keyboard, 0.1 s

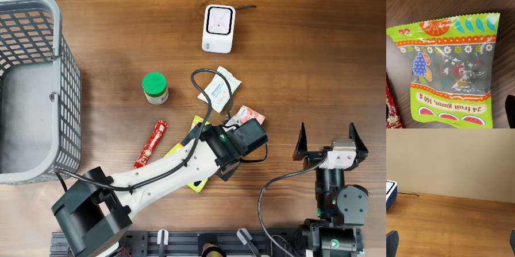R 297 704 219, 7 -1 100, 98 -17 -7, 101. L 33 805 198, -9 94 32, 73 28 -63, 97. Camera 904, -1 95 30, 100 1 0

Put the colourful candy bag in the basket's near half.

L> d1 f12
